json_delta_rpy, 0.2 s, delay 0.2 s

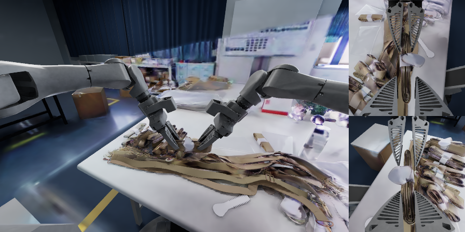R 260 -93 204, 8 55 -83, 99 -11 3, 29. L 271 14 208, -7 -51 -86, -99 13 0, 44. Base. Camera -239 24 608, 89 0 -46, -1 -100 -1

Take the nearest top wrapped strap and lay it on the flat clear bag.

{"right": {"position": {"x": 2.6, "y": -25.8, "z": -0.2}, "rotation": {"roll": -0.1, "pitch": -0.3, "yaw": -1.5}, "grip": 0.15}, "left": {"position": {"x": 0.9, "y": 11.0, "z": 15.2}, "rotation": {"roll": -0.1, "pitch": 0.5, "yaw": 1.1}, "grip": 0.38}}
